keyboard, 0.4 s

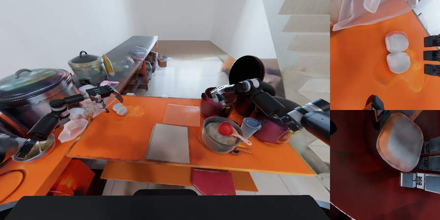R 447 590 722, 41 77 -49, -52 -25 -82, 40, tips -106 -56 138, -124 -129 131, -94 -142 128, -56 -141 123. L -423 550 666, -7 100 -7, 13 8 99, 114, tips -111 43 144, -160 173 129, -135 196 129, -107 212 121. Base. Camera 686, 0 66 75, 100 0 0

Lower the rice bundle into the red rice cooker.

R> f3 x2
